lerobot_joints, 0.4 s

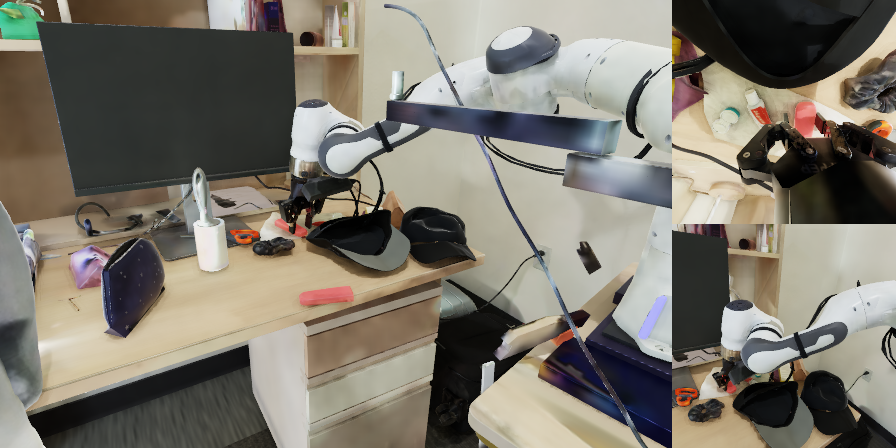R joints -24 78 57 -68 -77 125 43, 783 138 22, 23 -3 -97, 1 100 -3, 50. Camera -75 752 446, 70 -61 -37, -65 -76 0
{"j1.pos": -23.7, "j2.pos": 78.4, "j3.pos": 57.3, "j4.pos": -68.3, "j5.pos": -76.9, "j6.pos": 124.6, "j7.pos": 43.4, "grip.pos": 57}

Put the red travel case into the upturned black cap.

{"j1.pos": -23.7, "j2.pos": 79.5, "j3.pos": 57.2, "j4.pos": -67.7, "j5.pos": -77.0, "j6.pos": 126.4, "j7.pos": 43.9, "grip.pos": 12}
